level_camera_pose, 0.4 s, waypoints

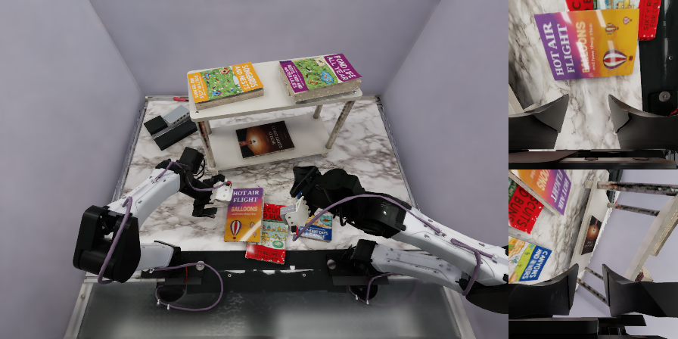R 132 613 315, -63 55 55, -43 -83 35, 52. L -127 782 300, 64 76 -10, -15 0 -99, 80. Camera 851, 0 87 49, 100 0 0
R533653329437555555457417535052 L468695325564576490485500401080

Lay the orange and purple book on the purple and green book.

R517682316417552521450414512057 L468700323565575488484499401080
